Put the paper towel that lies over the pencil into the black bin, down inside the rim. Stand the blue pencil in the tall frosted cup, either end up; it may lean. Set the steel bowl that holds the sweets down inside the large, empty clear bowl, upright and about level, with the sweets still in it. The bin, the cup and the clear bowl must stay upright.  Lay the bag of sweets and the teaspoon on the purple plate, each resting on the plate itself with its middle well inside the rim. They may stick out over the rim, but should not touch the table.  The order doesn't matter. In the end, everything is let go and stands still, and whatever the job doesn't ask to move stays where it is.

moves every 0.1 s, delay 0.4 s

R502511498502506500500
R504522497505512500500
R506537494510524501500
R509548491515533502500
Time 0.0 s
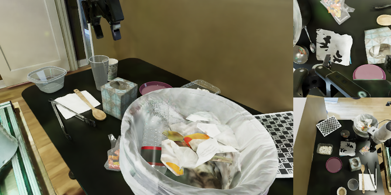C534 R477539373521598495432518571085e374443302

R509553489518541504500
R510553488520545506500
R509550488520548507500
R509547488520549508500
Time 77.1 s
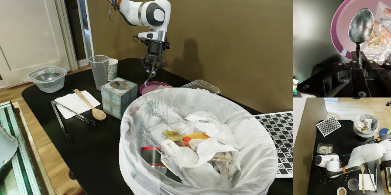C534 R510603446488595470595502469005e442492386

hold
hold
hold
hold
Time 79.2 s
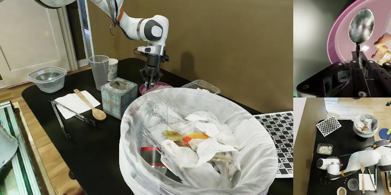C534 R509620445487594468593500463005e441504390

R505502501501497499496
R504502500
R503502501
R502502501
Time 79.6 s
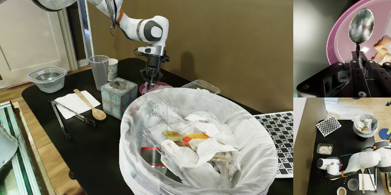C534 R510620446488594469593500463005e441505391

hold
hold
hold
hold
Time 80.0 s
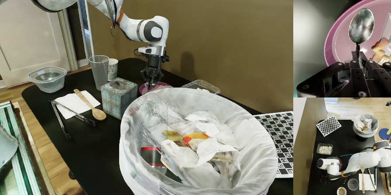C534 R511621446489594469594500465005e441505391

hold
R500499500500500500514
R500499500500500500510
R500499500500500500509
hold
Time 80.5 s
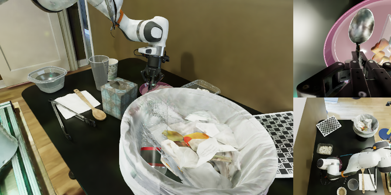C534 R511621446489595469594500465005e441505391

hold
hold
hold
hold
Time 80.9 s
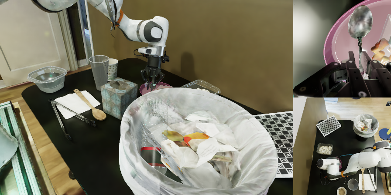C534 R511621446489595469594500465015e440505391

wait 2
R500487500
R500475500
R501461496502501500500
R500449490503501499500
R502452470506503498500e477433490
R504459452510504496500e472420484
R505471434515505493500
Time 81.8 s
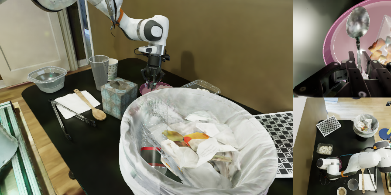C534 R513616447491595471594498465015e439501390

R503481421519506491500
R498487409524507490500
R491492399528508490500
R478496393528509490500
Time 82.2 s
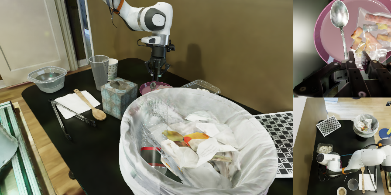C534 R520605441497598479593495463015e437489387

R469497396528508492500
R465493428520504494500
R465485448517502495500
R467481464515501494500
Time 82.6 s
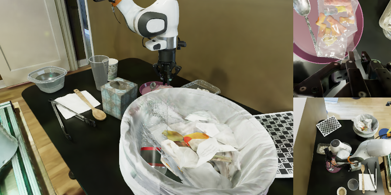C534 R530603414514599510588493452015e436469374

R472483478512500496500
R473486477510499496500
R474488478509499496500
R470490477509500496500
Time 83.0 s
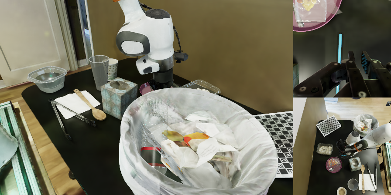C534 R524603397520595525584496447015e440459360

R467491476509500496500
R466490478508500496500
R464490482508499497500
R472489490506498498500
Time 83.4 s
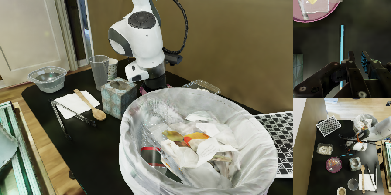C534 R517602389525591534583498444015e442454350

R481489496505498498500
R489489500504498499500
R492491501503498499500
R494493501
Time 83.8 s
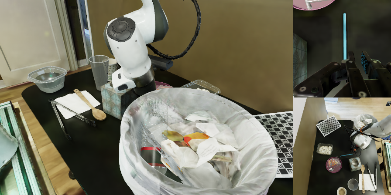C534 R510602383528588538582499443015e441452346

R494494500
R495494500
R496495499
R498497499
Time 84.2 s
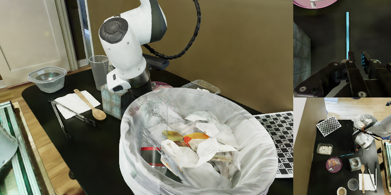C534 R509601383528587540583499444015e439450345

hold
hold
hold
R501502501
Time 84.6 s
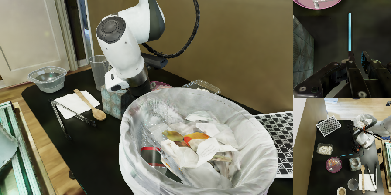C534 R508599383528587541583500445015e438449344

R501502501
R501502501
R501502501
R501502501
R501502501
R501502501
R501515502500501500540
R501529503500501500540
R501544503500501501540
R503555502499501501535
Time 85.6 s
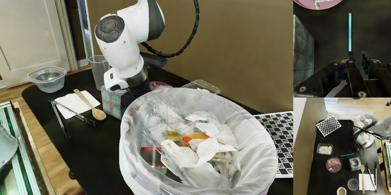C534 R508599383528586542583500445016e438449344

R505554501498500501527
R506550500497500500519
R506539500497500500510
R506531501
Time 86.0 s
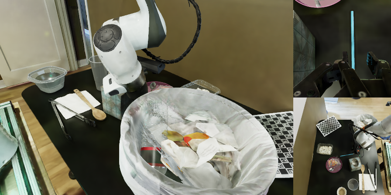C534 R506607384528586543582502443042e442453346

R506522501
R505517501
R505513500
R504511500
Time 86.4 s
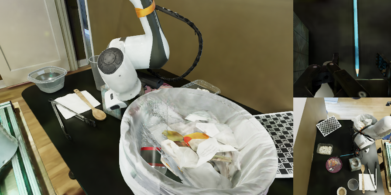C534 R506619384527586542582502443061e449460352

R503508500
R503506500
R502504500
R502503499
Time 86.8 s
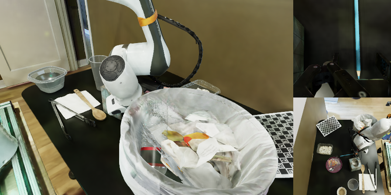C534 R507623384528586542582501443061e451464354

R502503499
R502503499
R501502500
R500502500
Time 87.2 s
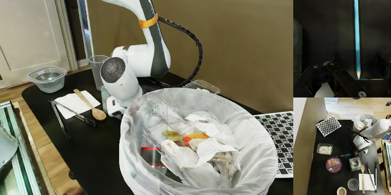C534 R507624384528587542582501443061e451465355

hold
hold
hold
hold
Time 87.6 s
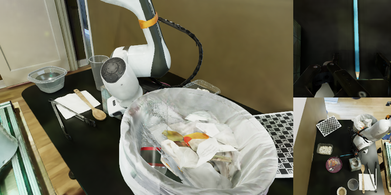C534 R508624384528587541582500443061e451465356

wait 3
R500499500500500500460
R500499500500500500460
R500499500500500500460
R500499500500500500460
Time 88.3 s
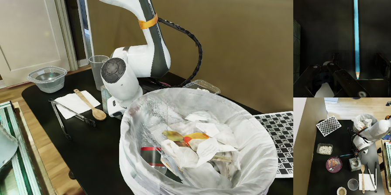C534 R508625384528587541582500443059e451465356

R500499500500500500460
R500499500500500500469
R499500500500500500478
R499500500500500500487
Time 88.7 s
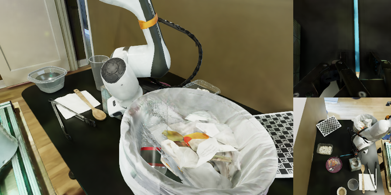C534 R508625384528587541582500443032e451465356

R499500500500500500494
R499500500500500500494
R499500500500500500494
hold
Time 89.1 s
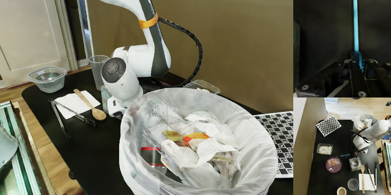C534 R508624384528587541582500443006e451464356

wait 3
R501488497
R503476495
R500451497
R497428500
R485411513
R473402525
R461403535502499500494
R454408539
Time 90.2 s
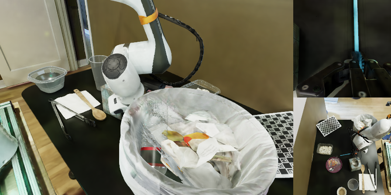C534 R509618383528587540583499444006e447460353

R452417538498486493494
R452426536495474486494
R456437531492465479494
R461445526490460476494
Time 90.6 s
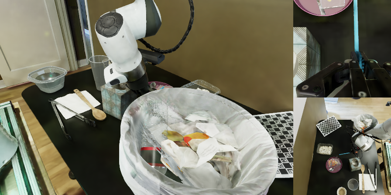C534 R504592393528587541583499445006e431447346

R467452523489457474494
R472457521488456472494
R474460521487455471494
R475461521487455470494
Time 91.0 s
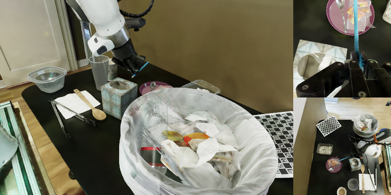C534 R490571407530584544595477478006e413439337

R474463522486455469494
R474463523486454467494
R475465523485455467494
R476466523486457467494
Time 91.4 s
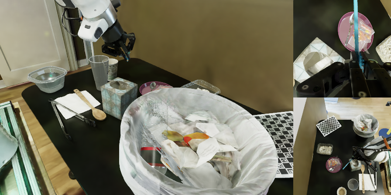C534 R484562413533581548587454518006e405437332

R476468523485459467494e470501491
R476469524485459467494e469502494
R478469526485460466494
R479469526485460465494
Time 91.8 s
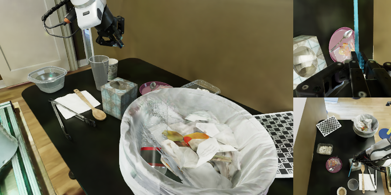C534 R475551422535577553545437563006e397437329

R479470528485462465494
R480471530485463465494
R477473535485463464494
R474475539484463463494
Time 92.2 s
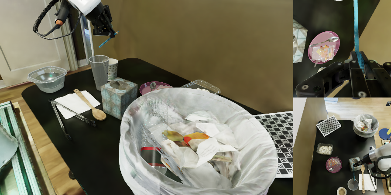C534 R467544430537574556493442581006e389437328

R470481544484464463494
R466487548485465464494
R470496543488472470494
R476502537490478475494
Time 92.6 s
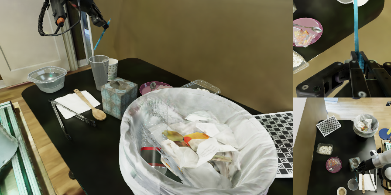C534 R458538439540570559446466577006e378440331

R489501524494487483494
R498498515497493490494
R503495510499496495494
R504494509500498497494e491507506
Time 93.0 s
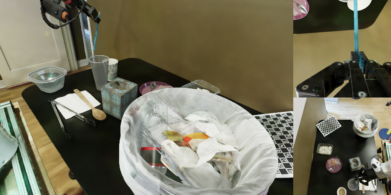C534 R447539450542566562420493560006e366445336

R504495508e494505505
R503495509
R502496508
R500497506
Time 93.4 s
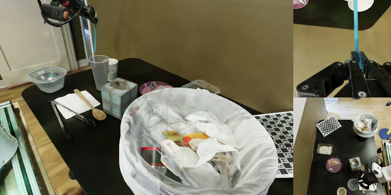C534 R447539451544565562418500558006e359449339

R499499503
hold
hold
hold
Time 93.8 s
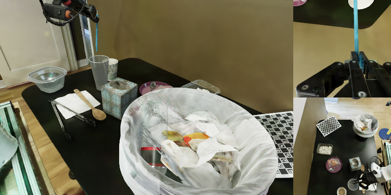C534 R448538453543564563417500556006e358450340

hold
hold
R501514498
R501528498
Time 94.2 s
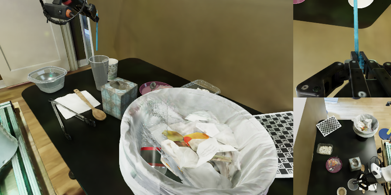C534 R447538453544564563417501556006e357451340

R502547497501501501494
R503558496
R505564496500500496494
R507565496500500494494e446581536
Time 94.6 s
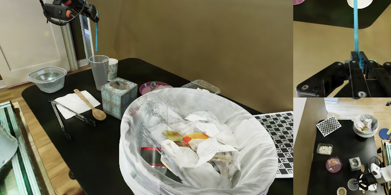C534 R447543454541565563417498556006e354455344

R507561497500500493494e452582531
R508557499500500493494
R507546501501500493494
R505536504501499494494e474563513
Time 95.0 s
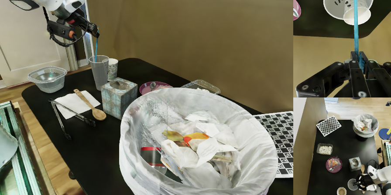C534 R446563453539567563418495557006e344469353

R503523508502499495494e480551507
R501514510503499496494
R499507511504500497494
R498504511504500498494
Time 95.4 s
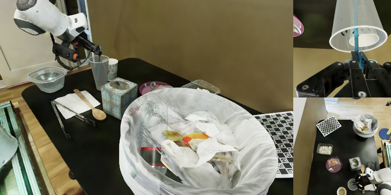C534 R448580450541567561418498557006e336486360

R497499511504500498494
R497496511503499499494e495512497
R496493510503499499494e496508497
R496492510503499499494
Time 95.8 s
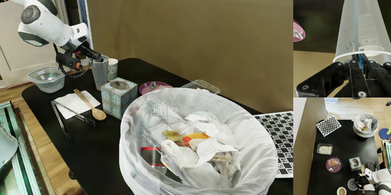C534 R449585450543567561418500557006e333495361

R495492509503500499494
R494492509503500499494
R494492508503500499494
R496492505
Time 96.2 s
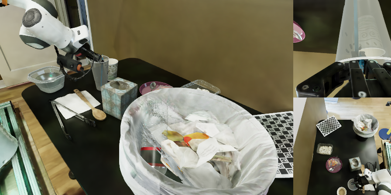C534 R449586451543566562418500557006e332498362

R498492502
R500494500
R501496500
R501498499
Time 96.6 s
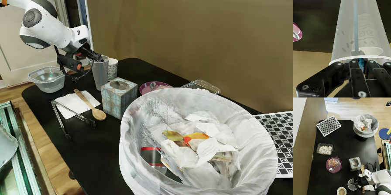C534 R448586453542565563417499556006e331498361

R502499499
hold
hold
hold
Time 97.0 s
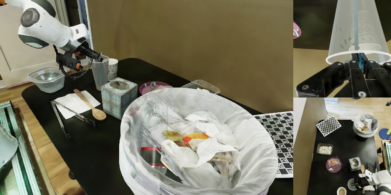C534 R447584453543564563418500557006e331498361

R500501499500500500519
R500501499500500500519
R500501499500500500519
R500501499500499500510
hold
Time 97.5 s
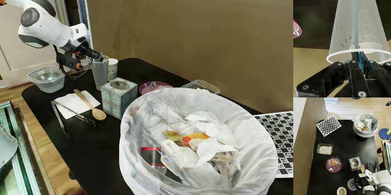C534 R448584453544564563418499557011e331498361

hold
hold
hold
hold
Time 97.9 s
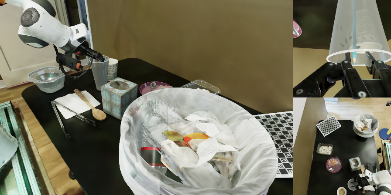C534 R448584453544564564418499557026e331499361

hold
hold
hold
R496490494
R492480489
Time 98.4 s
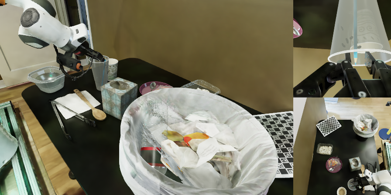C534 R448584453544564564418499557026e331499361

R487458480
R481442473
R482431470499501503500e505431445
R483429469498502505500e514421442
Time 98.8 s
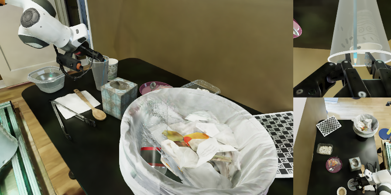C534 R448583452544563564417500556026e330497358

R488444473498503506500
R493459478498503506500
R497481485498503506500
R500494490498503505500
